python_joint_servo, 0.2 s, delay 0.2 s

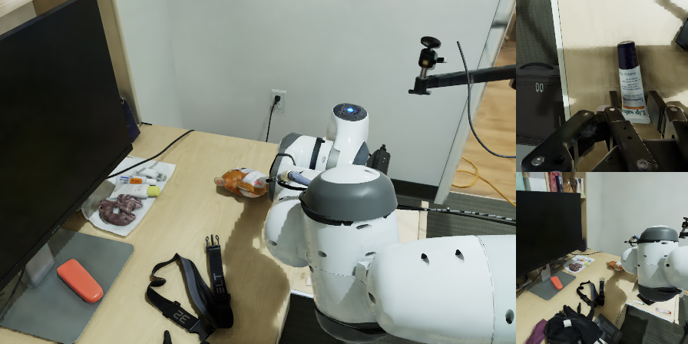R joints -165 -98 113 -98 103 121 -90, 420 -478 -58, 1 -18 -98, -5 98 -18, 32. Camera 284 386 779, 29 -71 -64, -92 -38 0
arm.servo_j([-2.884, -1.714, 1.967, -1.710, 1.802, 2.120, -1.567])
arm.gripper.move(0.032)

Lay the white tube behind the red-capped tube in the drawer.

arm.servo_j([-2.877, -1.705, 1.961, -1.723, 1.797, 2.112, -1.566])
arm.gripper.move(0.033)
